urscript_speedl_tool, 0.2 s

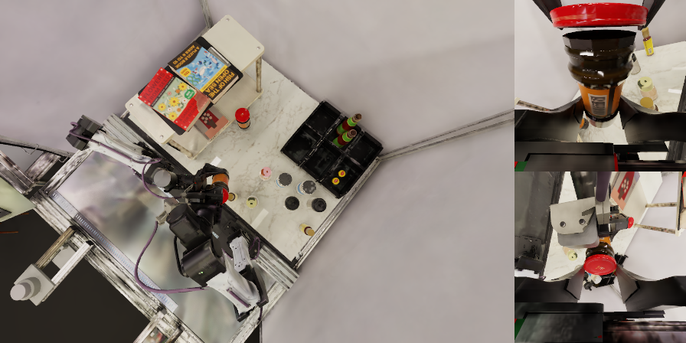R -136 673 1, -15 80 58, 17 -56 81, 66. L -135 769 68, 100 0 -7, -6 59 -81, 64. Camera 1024, -1 99 13, 100 1 0

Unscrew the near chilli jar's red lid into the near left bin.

speedl(in_tool([0.003, 0.001, -0.003, 0.00, 0.00, 0.00]), a=5) # right
rq_move(106) # right
speedl(in_tool([0.003, 0.002, 0.000, -0.02, 0.01, 0.00]), a=5) # left
rq_move(118) # left
